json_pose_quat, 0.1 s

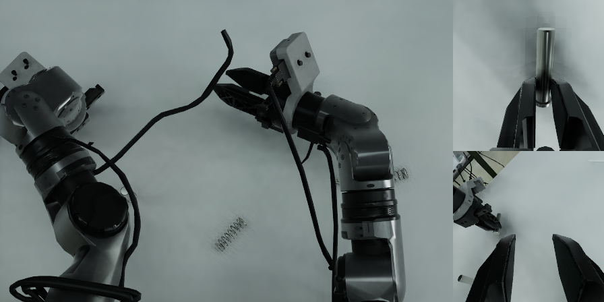R 374 -2 117, 39 88 -27, 69 -48 -54, 31. L 336 212 28, 8 11 -99, 77 -63 0, 12. Camera 111 -13 969, 20 1 -98, 5 -100 0
{"right": {"position": [0.374, -0.002, 0.117], "rotation": [0.463, -0.768, -0.217, -0.386], "gripper": 0.031}, "left": {"position": [0.336, 0.212, 0.028], "rotation": [0.030, -0.902, -0.427, -0.060], "gripper": 0.012}}

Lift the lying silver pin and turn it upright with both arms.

{"right": {"position": [0.377, 0.021, 0.123], "rotation": [0.508, -0.752, -0.202, -0.368], "gripper": 0.030}, "left": {"position": [0.351, 0.207, 0.035], "rotation": [0.058, -0.928, -0.347, -0.118], "gripper": 0.000}}
